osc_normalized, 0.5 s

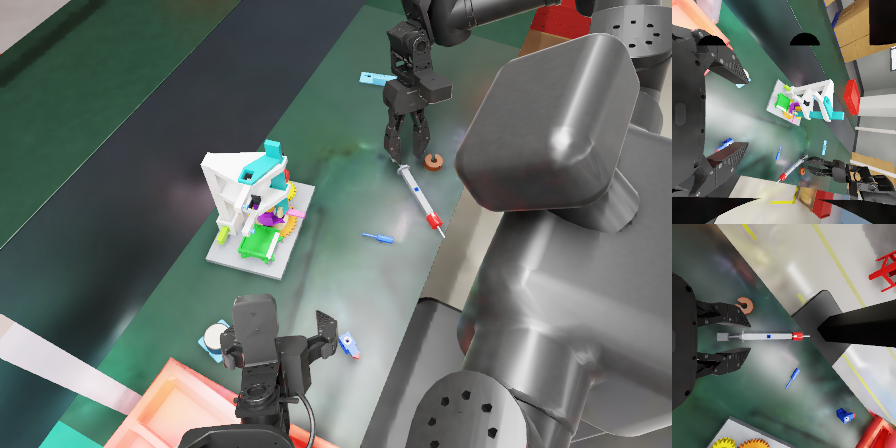R 281 -353 75, -25 22 -94, 64 77 1, 42. L 296 137 191, 40 -58 -71, -82 -57 0, 108. Camera 101 321 886, 25 -46 -85, -88 -47 0

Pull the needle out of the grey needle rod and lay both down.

[-0.020, 0.003, -0.058, -0.011, -0.011, 0.016, 0.22, 0.000, 0.000, 0.000, 0.000, 0.000, 0.000, -1.00]
